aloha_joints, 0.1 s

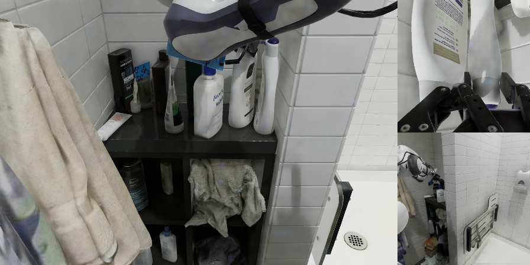R joints 32 51 -5 -55 -51 104 100, 785 216 318, 43 -66 -61, 84 55 0, 42. Camera 135 471 522, 83 -18 -53, -22 -98 -1
[0.560, 0.890, -0.089, -0.966, -0.886, 1.821, 1.741, 0.48]

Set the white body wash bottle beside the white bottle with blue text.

[0.552, 0.896, -0.086, -0.959, -0.883, 1.841, 1.725, 0.02]
